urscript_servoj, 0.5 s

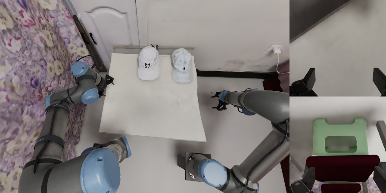R joints -112 -137 -108 -43 126 61, 476 -471 368, -1 64 -77, -100 0 1, 88. L joints -65 -81 -128 -61 80 -35, 422 302 638, 9 -16 -98, 85 -50 16, 88. Camera 81 -3 1485, 34 7 -94, 9 -100 -4
servoj([-1.9562, -2.3845, -1.8911, -0.7454, 2.2022, 1.0676]) # right
rq_move(0) # right
servoj([-1.1326, -1.4080, -2.2262, -1.0601, 1.3924, -0.6084]) # left
rq_move(0) # left

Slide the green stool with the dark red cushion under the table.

halt
